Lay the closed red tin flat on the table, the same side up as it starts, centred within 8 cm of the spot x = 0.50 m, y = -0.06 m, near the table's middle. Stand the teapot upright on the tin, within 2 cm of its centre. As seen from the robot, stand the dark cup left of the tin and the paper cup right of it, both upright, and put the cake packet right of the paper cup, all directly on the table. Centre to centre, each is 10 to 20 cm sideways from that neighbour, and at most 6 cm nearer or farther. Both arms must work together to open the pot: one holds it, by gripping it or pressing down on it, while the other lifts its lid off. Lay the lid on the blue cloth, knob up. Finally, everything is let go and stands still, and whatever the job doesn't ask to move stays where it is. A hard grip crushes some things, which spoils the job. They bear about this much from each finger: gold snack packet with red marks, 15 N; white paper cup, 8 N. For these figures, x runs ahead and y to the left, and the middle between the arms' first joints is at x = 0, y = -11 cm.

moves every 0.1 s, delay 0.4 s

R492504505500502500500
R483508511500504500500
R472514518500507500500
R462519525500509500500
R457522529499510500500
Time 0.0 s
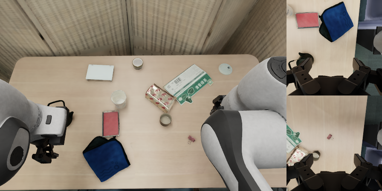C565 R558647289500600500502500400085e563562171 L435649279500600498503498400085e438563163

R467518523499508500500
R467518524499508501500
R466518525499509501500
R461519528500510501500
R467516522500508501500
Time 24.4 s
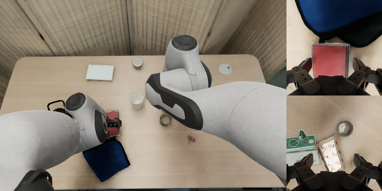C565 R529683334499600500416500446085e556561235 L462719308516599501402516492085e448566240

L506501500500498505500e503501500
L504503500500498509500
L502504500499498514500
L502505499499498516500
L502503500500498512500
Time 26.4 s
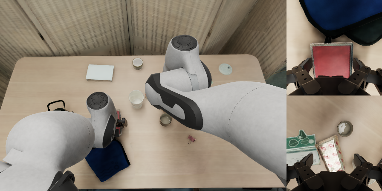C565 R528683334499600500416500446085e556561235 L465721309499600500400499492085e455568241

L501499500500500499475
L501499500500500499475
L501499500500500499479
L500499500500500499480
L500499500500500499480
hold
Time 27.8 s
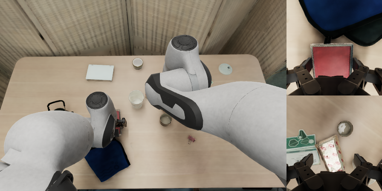C565 R528683334500600500416500446085e556561235 L465721309500600500400500492081e454568241

L498498527500507502490
L498502521500506502490
L498509517499505503490
L498513514499503503490
L498516513499503503490
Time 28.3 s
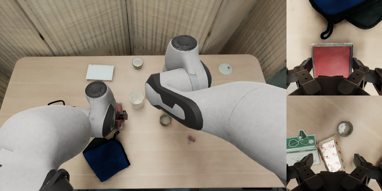C565 R529683334500600500416500446085e556561235 L466715318502600500400502498081e454568241

L498515512500502502490
L498516509
L498516507
L499515506
L500512507
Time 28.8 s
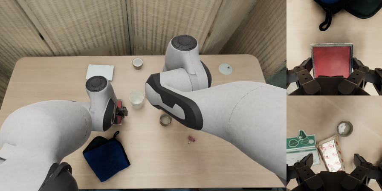C565 R529683334500600500416500446085e556561235 L466716322502600500400502500081e454570243

L500510508
L500508508
L500507508
L500507508
L500507507
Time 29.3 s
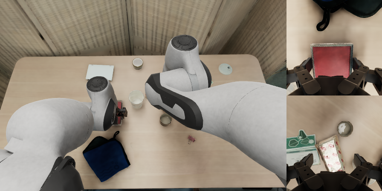C565 R529683334500600500416500446085e556561235 L465719321501600498400501501081e454571245

L500506505
L500504503
hold
hold
L500498499
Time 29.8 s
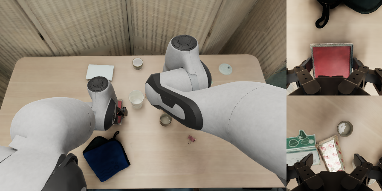C565 R529683334500600500416500446085e556561235 L465720323501600500400501501081e455572247

L500498499
L500498498
L500498498
L500498498
L500498498
L500498498
L500498498
L500498498
L500498498
L500498498
L500498498
L500498498
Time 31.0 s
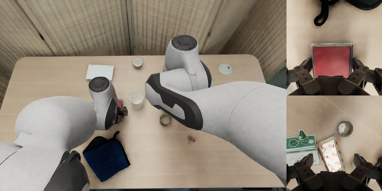C565 R529683334500600500416500446085e556561235 L465721324500600500400500502081e455573248

L500499498
L499500498
L499500497
L499500498
hold
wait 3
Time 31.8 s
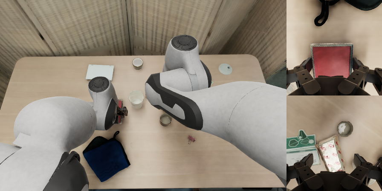C565 R529683334500600500416500446085e556561235 L465721323500600500400500502081e455573247

L500500500500500501514
hold
hold
hold
hold
hold
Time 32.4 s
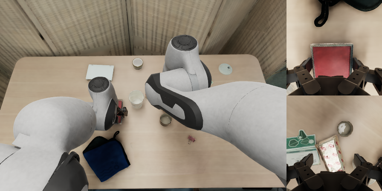C565 R529683334500600500416500446085e556561235 L465720323500600500400500502085e455573247

hold
hold
hold
hold
hold
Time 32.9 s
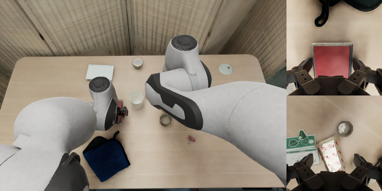C565 R529683334500600500416500446085e556561235 L465720323499600500400499502085e455572246

hold
L499498498
L499495496
L499484497500499499500
L500473497500498498500
L500451498500496496500
L500434498500494495500
L486429497500493494500
L472431495500492494500
L458453493501493494500
L451474493501493495500
L448490493500495495500
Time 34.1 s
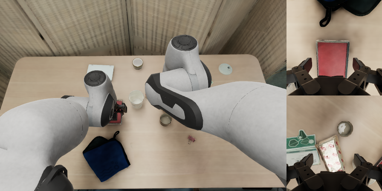C565 R529683334500600500416500446085e556561235 L465706324503600500400503497085e451567239

L463499494500498496500
L465501496500498496500
L466500498501498495500
L461499500501497494500
L469498500501498494500
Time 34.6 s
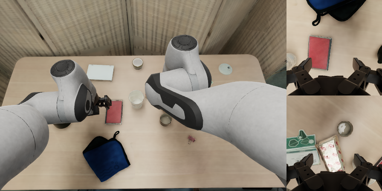C565 R529683334500600500416500446085e556561235 L447694322507600501401507487085e442560229

L466498500502498494500
L465497500502498494500
L460497500502497493500
L468497500502498494500
L466497501502498494500
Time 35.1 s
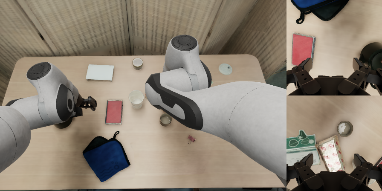C565 R529683334500600500416500446085e556561235 L434695321509600501402509482085e439560229

L464497502502497494500
L462498503502497494500
L467497505502498495500
L470499507502499495500
L475501509502499496500
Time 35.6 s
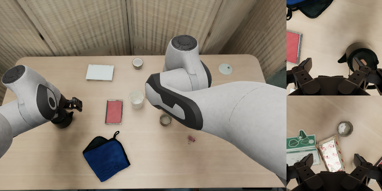C565 R529683334500600500416500446085e556561235 L420695319513599502404513476085e435560228

L478502509502499496500
L480504510502499496500
L482505510502500497500
L484505510502500497500
L488505510e492505512
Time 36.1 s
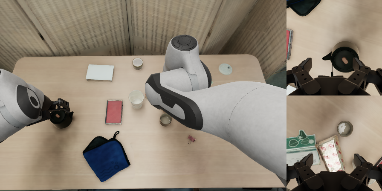C565 R529683334500600500416500446085e556561235 L409694317516599504405517472085e433560228

L491507510e492506513
L493509510
L493511510
L493513510
L495511511
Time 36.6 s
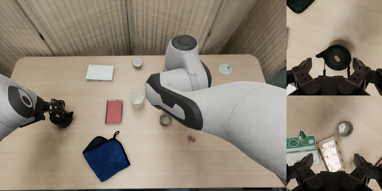C565 R529683334500600500416500446085e556561235 L404695317518598505406519470085e431561229

L496508512
L497506513502501498500
L497504513503501498500
L497504512503501498500
L497504512503501498500
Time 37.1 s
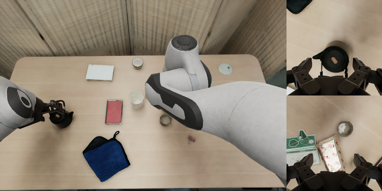C565 R529683334500600500416500446085e556561235 L403697316518598504406519470085e430561231

L497504510
L497504507
L498503505
L499501502
hold
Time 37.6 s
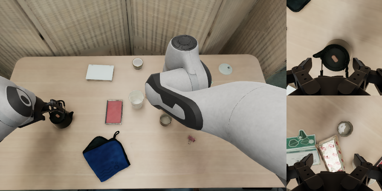C565 R529683334500600500416500446085e556561235 L402697318520598505407521471085e430562232

hold
L501498499
L501498499
L501498499
L501498499
